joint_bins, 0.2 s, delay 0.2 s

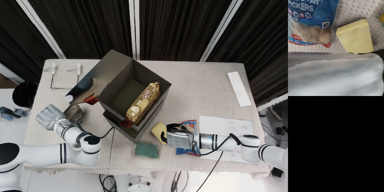R joints 52 -76 -7 -71 -134 61 -30, 361 -148 75, 44 -1 -90, -26 96 -14, 82, tips -24 82 129, -33 149 138, -31 81 79, -47 80 71, -69 77 75. L joints -57 -94 -34 -95 -19 116 58, 397 356 116, 23 -1 -97, 61 78 14, 74, tips 10 82 131, 24 142 145, 27 77 83, 41 81 70, 58 76 64. Camera 210 1 861, 37 -2 -93, 1 -100 2

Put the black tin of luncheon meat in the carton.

131 125 129 127 128 125 128 225 128 128 128 128 128 128 128 128 128 128 128 128 128 128 128 125 125 128 136 127 125 129 201 128 128 128 128 128 128 128 128 128 128 128 128 128 128 128
